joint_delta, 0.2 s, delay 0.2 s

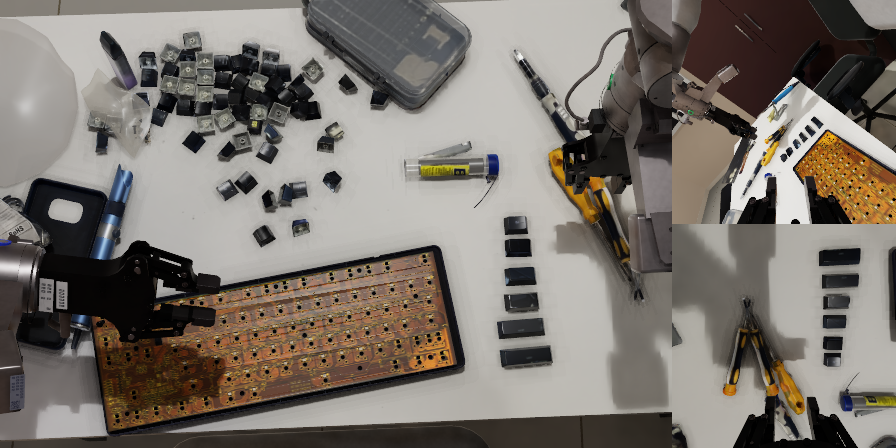R joints 106 49 -127 -89 -10 -54 60, 397 -273 101, -11 0 -99, 1 100 0, 30. L joints -82 65 126 -97 -2 -62 1, 283 95 170, -13 -98 -15, -68 19 -71, 26. Camera 100 -12 1084, 26 -1 -97, -4 -100 0

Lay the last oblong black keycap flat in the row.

done
